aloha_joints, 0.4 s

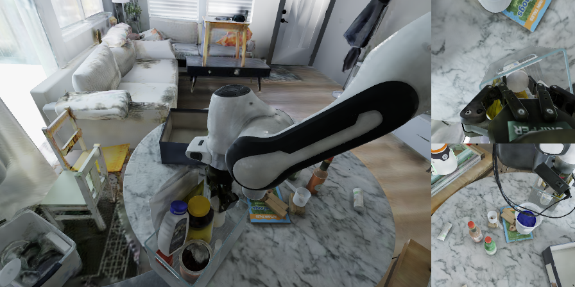R joints 6 26 13 -110 -9 136 -55, 591 199 105, -1 0 -100, -98 21 1, 47. Camera 339 478 607, 57 -55 -61, -65 -75 8
[0.102, 0.458, 0.234, -1.918, -0.152, 2.373, -0.952, 0.53]

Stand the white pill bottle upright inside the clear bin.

[0.109, 0.476, 0.228, -1.907, -0.151, 2.396, -0.951, 0.70]
